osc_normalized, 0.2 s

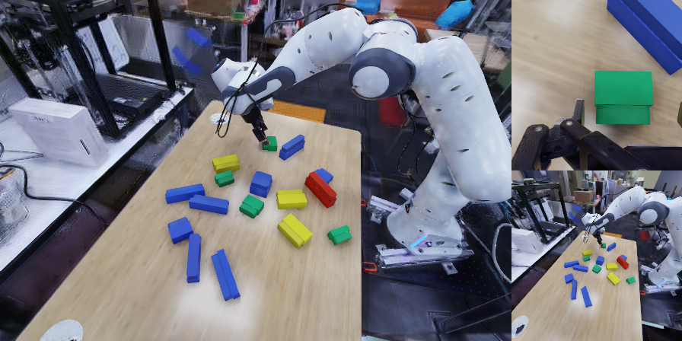R 521 -299 56, -53 -11 -84, -22 98 1, 88. Camera 467 513 693, 7 -69 -72, -98 -16 5

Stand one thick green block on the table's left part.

[-0.008, 0.003, -0.030, -0.010, 0.006, 0.006, -1.00]
